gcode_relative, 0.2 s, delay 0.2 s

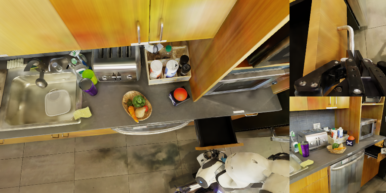R 220 -37 -98, 20 -70 -68, -86 20 -47, 9. Camera 435 425 1095, 28 -9 -96, -33 -95 -1

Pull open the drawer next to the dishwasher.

G91 G1 X6.5 Y25.1 Z15.9 A0.2 B0.0 C-0.2 S22.1
